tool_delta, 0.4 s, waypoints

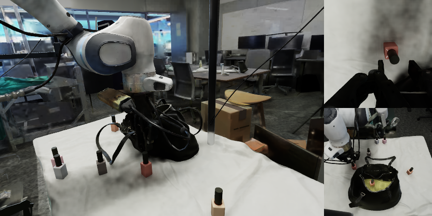R -67 283 507, -1 100 0, -59 0 81, 42. Camera 395, -2 32 95, 100 5 0

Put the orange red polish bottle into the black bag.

R500502541500500500508
